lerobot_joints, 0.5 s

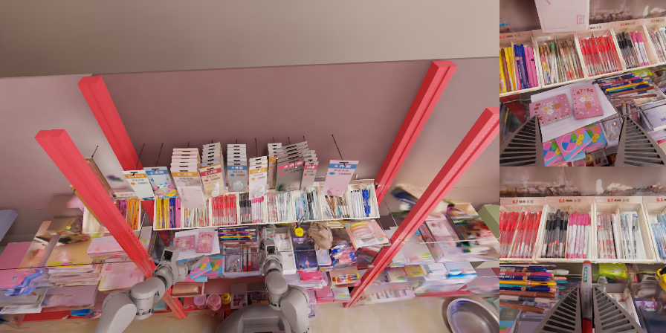R joints -76 10 -29 -141 17 -79 -46, 536 -28 308, 84 4 -53, 4 -100 0, 15. L joints 107 63 -55 -140 -110 64 32, 460 301 377, 72 -20 -67, -27 -96 0, 118. Camera -50 49 1421, 69 -2 -72, -5 -100 -2
{"right_j1.pos": -76.3, "right_j2.pos": 9.9, "right_j3.pos": -29.5, "right_j4.pos": -141.0, "right_j5.pos": 17.3, "right_j6.pos": -78.6, "right_j7.pos": -45.5, "right_grip.pos": 13, "left_j1.pos": 107.4, "left_j2.pos": 63.0, "left_j3.pos": -54.8, "left_j4.pos": -140.4, "left_j5.pos": -109.7, "left_j6.pos": 64.4, "left_j7.pos": 31.9, "left_grip.pos": 98}

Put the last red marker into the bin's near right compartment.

{"right_j1.pos": -76.6, "right_j2.pos": 9.6, "right_j3.pos": -29.9, "right_j4.pos": -141.5, "right_j5.pos": 17.7, "right_j6.pos": -78.4, "right_j7.pos": -45.4, "right_grip.pos": 4, "left_j1.pos": 107.4, "left_j2.pos": 63.0, "left_j3.pos": -54.8, "left_j4.pos": -140.4, "left_j5.pos": -109.7, "left_j6.pos": 64.4, "left_j7.pos": 31.9, "left_grip.pos": 99}
